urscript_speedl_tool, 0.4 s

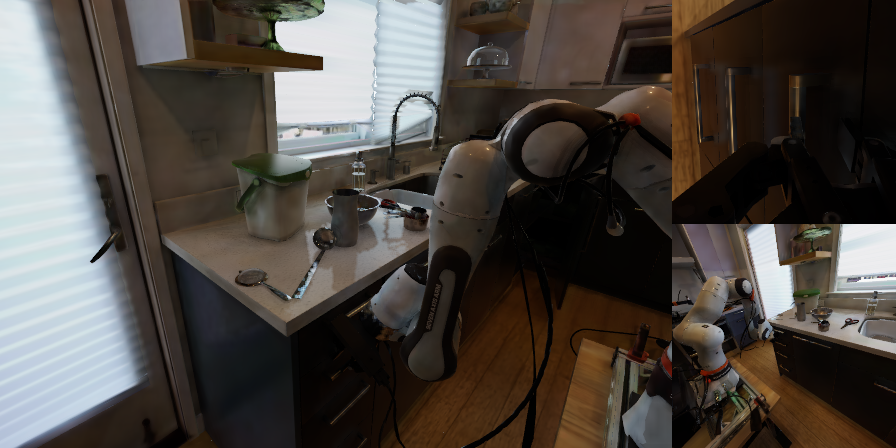R 21 620 636, -45 87 22, -63 -48 61, 31. Camera 417, 0 36 93, 100 -1 0

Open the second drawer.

speedl(in_tool([0.001, -0.005, 0.006, 0.01, 0.00, -0.02]), a=5)
rq_move(173)
